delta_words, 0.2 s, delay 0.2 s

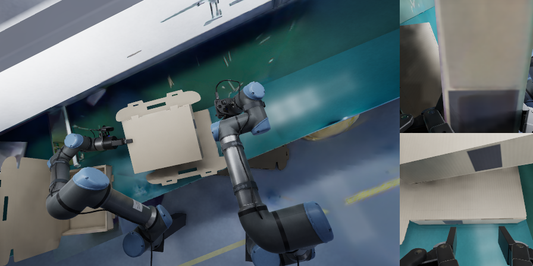R -99 1088 314, -54 84 -11, -20 0 98, 49. L -564 1134 237, 100 0 8, 2 -96 -29, 69. Camera 1323, -17 96 22, 98 18 0

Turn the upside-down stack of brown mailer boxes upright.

R right 0 open 1 L left 9 up 48 near 4 tipaway 19 cw 1 tipleft 1 close 41
